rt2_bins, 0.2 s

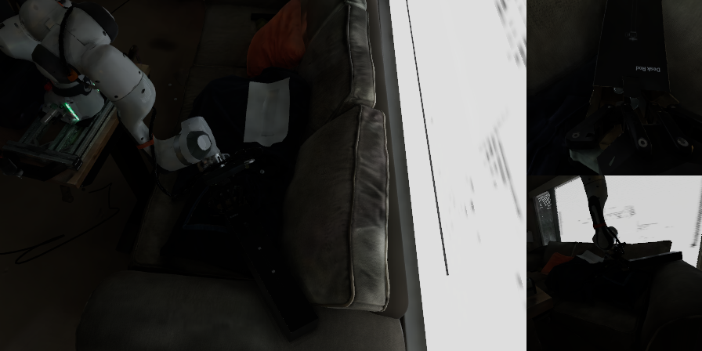R 661 -261 125, 53 -53 -66, -68 -73 5, 20. Camera 905 -796 1269, -14 53 -84, 97 26 0

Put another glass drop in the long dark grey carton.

0 130 127 128 128 128 128 161
